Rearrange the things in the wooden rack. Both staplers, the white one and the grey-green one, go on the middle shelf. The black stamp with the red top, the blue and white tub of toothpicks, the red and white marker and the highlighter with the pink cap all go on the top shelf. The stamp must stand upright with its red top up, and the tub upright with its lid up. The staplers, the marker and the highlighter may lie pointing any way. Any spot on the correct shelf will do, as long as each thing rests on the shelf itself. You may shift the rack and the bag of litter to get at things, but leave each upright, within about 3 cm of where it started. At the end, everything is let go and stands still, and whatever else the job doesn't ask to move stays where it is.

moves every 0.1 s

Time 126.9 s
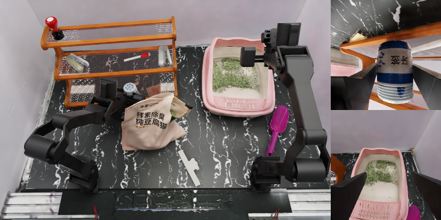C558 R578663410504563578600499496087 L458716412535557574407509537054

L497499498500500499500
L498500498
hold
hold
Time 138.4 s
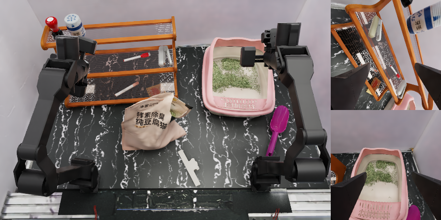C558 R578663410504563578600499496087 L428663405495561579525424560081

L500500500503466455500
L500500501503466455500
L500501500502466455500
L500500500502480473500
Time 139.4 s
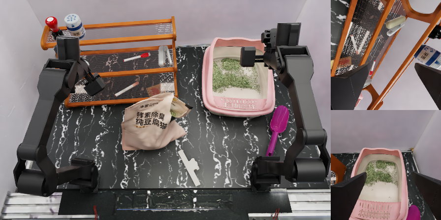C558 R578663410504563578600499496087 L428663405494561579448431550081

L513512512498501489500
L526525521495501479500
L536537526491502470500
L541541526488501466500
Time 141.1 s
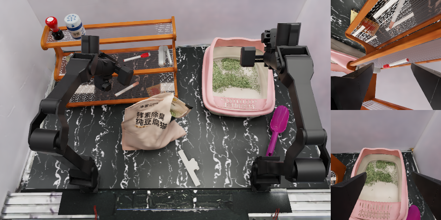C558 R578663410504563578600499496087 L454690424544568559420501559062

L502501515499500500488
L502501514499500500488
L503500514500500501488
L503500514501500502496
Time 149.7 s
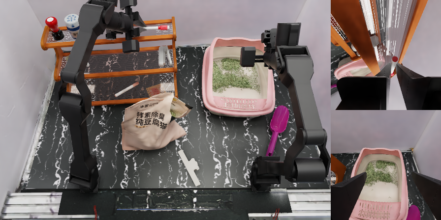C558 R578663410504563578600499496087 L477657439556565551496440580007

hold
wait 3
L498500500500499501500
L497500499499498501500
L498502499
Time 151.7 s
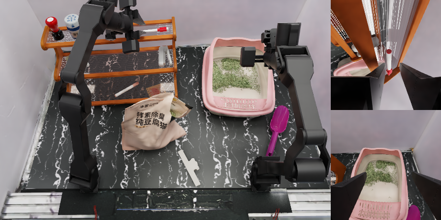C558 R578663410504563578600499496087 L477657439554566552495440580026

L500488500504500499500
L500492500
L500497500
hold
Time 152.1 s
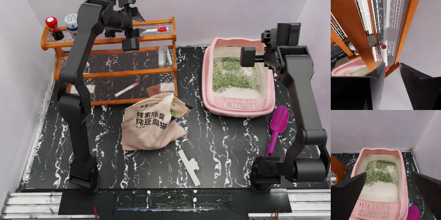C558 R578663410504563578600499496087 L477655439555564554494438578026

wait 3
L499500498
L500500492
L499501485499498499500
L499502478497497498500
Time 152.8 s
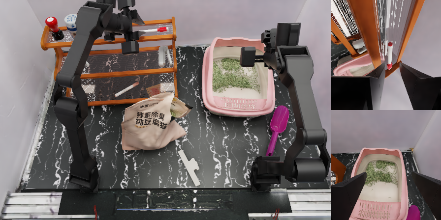C558 R578663410504563578600499496087 L477655435555564554493439579026

L498505472497496498500
L497508467497496498500
L496512464497496498500
L495516463496496497500
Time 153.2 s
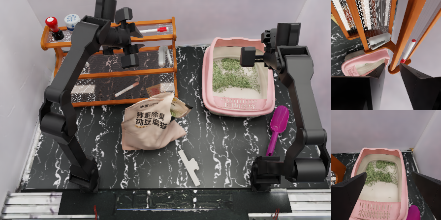C558 R578663410504563578600499496087 L476658423554565554488442581026

L494518464496496497500
L493519467497497498500
L494518472498497499500
L495515479498498499500
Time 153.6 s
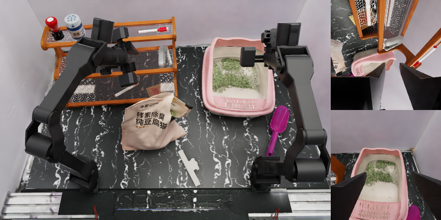C558 R578663410504563578600499496087 L473664410553565554483446582026

L497509487
L499503495
hold
hold
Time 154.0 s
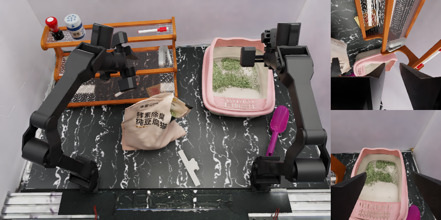C558 R578663410504563578600499496087 L473667407553566554481447583026

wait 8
L498503501499498499500
L493514504496495498500
L487529507493491496500
L480543508489487494500
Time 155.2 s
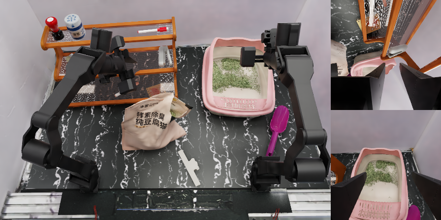C558 R578663410504563578600499496087 L469674408550567554472454584026

L474553507487484492500
L469558503486482490500
L468562497485480489500
L467562491485480489500
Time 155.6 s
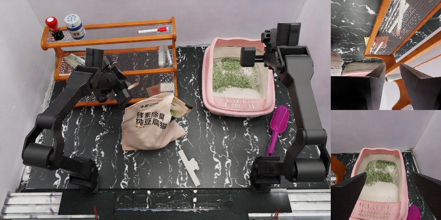C558 R578663410504563578600499496087 L456698409546571553445476580026

L469560486485480489500
L472553483487482489500
L477544482489484491500
L484532484492488493500
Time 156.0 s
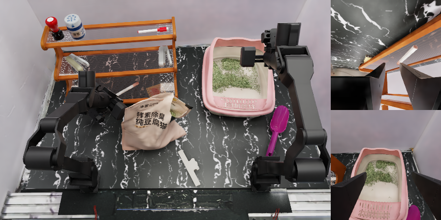C558 R578663410504563578600499496087 L446717402542574552425497566026

L491520489495493496500
L496508495498497498500
hold
hold
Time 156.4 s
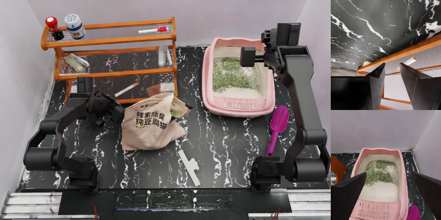C558 R578663410504563578600499496087 L444721400542575551422501563026

hold
hold
L500501505499498499513
L499502510498496498513
L498501514498495497505
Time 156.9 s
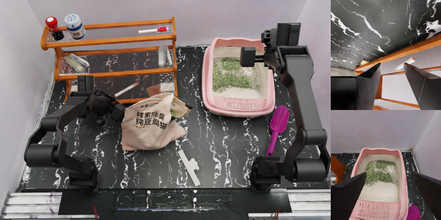C558 R578663410504563578600499496087 L444721402542575551421502561041

L498501514498495497500
L498501514498496497500
L499502514498496497500
L499502514499496497500
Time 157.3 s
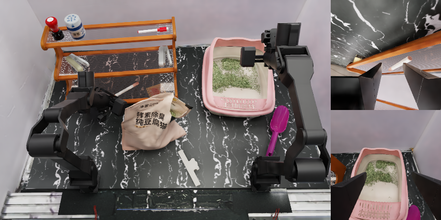C558 R578663410504563578600499496087 L443722408542575552417508555037

L498501514499496497500
L498501513499497498500
L499501514
L500502514
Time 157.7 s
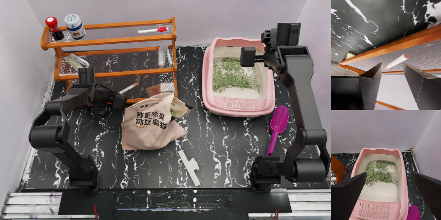C558 R578663410504563578600499496087 L443723413542574553415511552037

L500502514501500501500
L501502513502502502500
L503504513502504502500
L504504512502507504500
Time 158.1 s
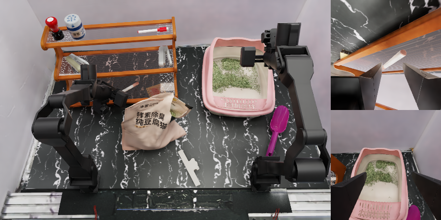C558 R578663410504563578600499496087 L443724418542574553417508555037

L506504511503509506500
L507504510505511507500
L508504509505512507500
L507505508505512508500
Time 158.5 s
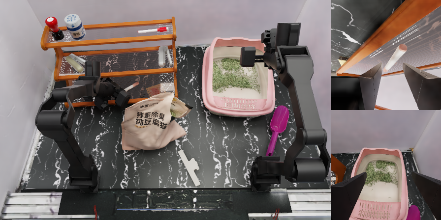C558 R578663410504563578600499496087 L446726422543575550427497568037

L506506507505512507500
L505507505503507505500
L503506505501502504500
L501504503500500502494
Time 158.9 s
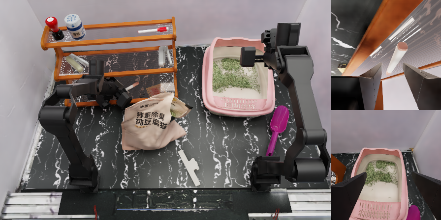C558 R578663410504563578600499496087 L449728424543576549433490574036

L500503501500500500494
L500503500500500500488
L500502500500500500488
L500502500499500500488
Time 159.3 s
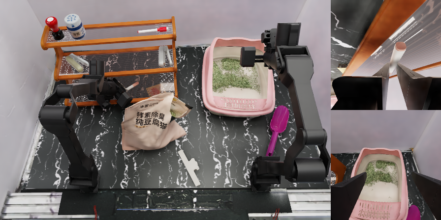C558 R578663410504563578600499496087 L449728424544575549433490574012

L499501500
hold
hold
hold
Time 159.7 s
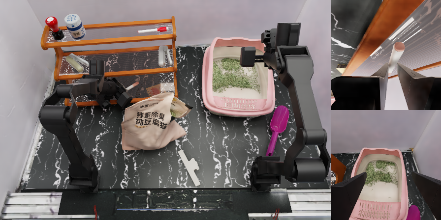C558 R578663410504563578600499496087 L448728424543576549433490574015

L500502499500497500500
L501501499499495498500
L500501499499496499495
L500501499500499500495
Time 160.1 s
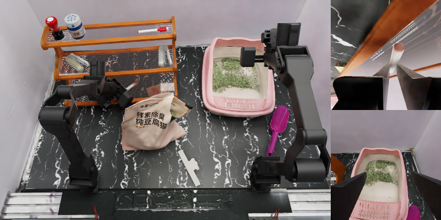C558 R578663410504563578600499496087 L449728423542576550430492571011

L500497497500500499493
L500492496499500497494
L500492492496497495495
L500493489494495494495
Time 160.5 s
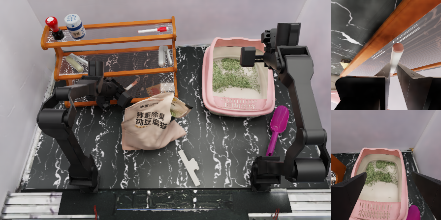C558 R578663410504563578600499496087 L449726422544575549429495570009

L501497487494495495495
L501498486495495496504
L500498486497495497500
L500499486498496497500
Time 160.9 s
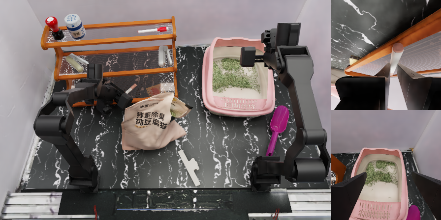C558 R578663410504563578600499496087 L449725415545576547423505564008

L500498486500497497500
L500497487501498498500
L501498492
L500497494
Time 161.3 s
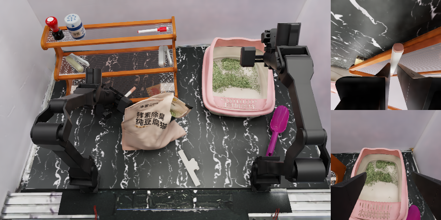C558 R578663410504563578600499496087 L449724411545575548422507562008

L500497493
L499497492501499499500
L500498492
L500497493501500500500
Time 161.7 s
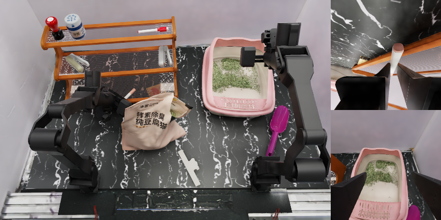C558 R578663410504563578600499496087 L449724408545574549422507562008

L500496494
L500497494501501501500
L500498495
L500498495
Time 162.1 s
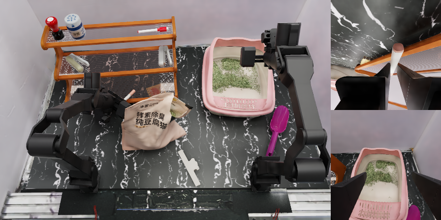C558 R578663410504563578600499496087 L449722405545574549422506562008

L499498495501500501500
L499498496
L500498496
L500498497501501501500
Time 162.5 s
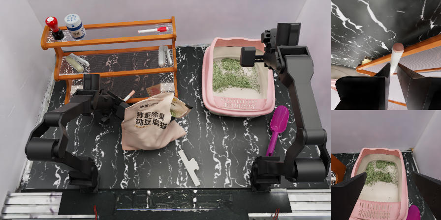C558 R578663410504563578600499496087 L449722404545574550422505562008

L500498497
L499498496
L499498496
L500498496500501501500
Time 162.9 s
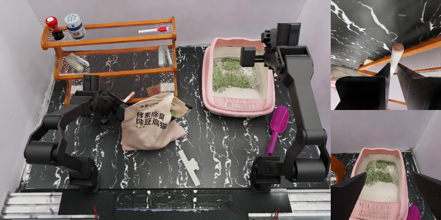C558 R578663410504563578600499496087 L449721402544574550423504563008

L500498496
L500497496
L500498498
hold
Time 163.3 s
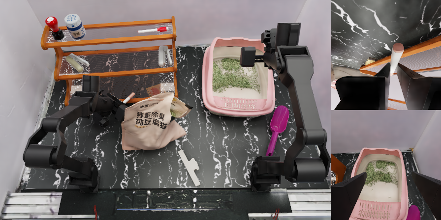C558 R578663410504563578600499496087 L449721400544575549423503564008

hold
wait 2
L500495502502502501500
L502483506505506503500
L505467510509510507500
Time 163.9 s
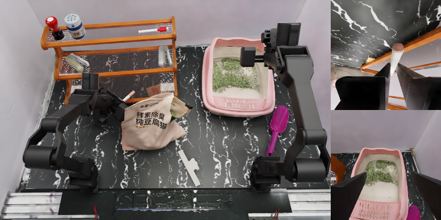C558 R578663410504563578600499496087 L449716402545574550426498568008

L509451511513515510500
L510439508516518512500
L510431503517519514500
L510427496518520515500
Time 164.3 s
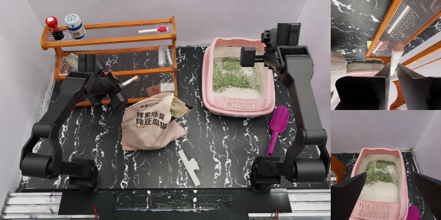C558 R578663410504563578600499496087 L454691405546570555448471580008

L508429489518520515500
L506434483517518513500
L504444480515515512500
L502458481512512509500
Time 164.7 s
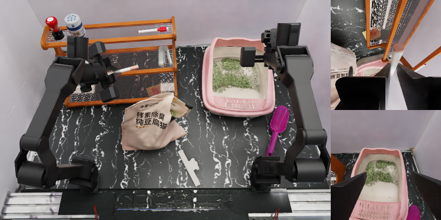C558 R578663410504563578600499496087 L456667398548565559475446580008

L501475488507507506500
L500490495503503502500
L500498499
hold
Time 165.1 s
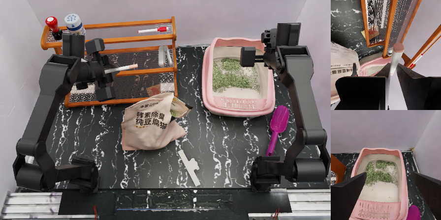C558 R578663410504563578600499496087 L456662396548564560480442579008

hold
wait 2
L501499502
L501495509
L502489518500500501500
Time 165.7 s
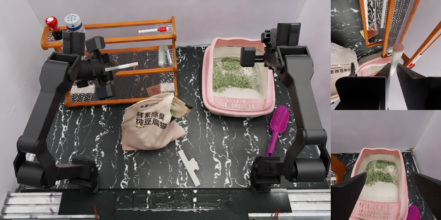C558 R578663410504563578600499496087 L457661398548564559480442579008

L502486527500501501500
L502483535501501501500
L503484541501501501500
L503486545501501502500
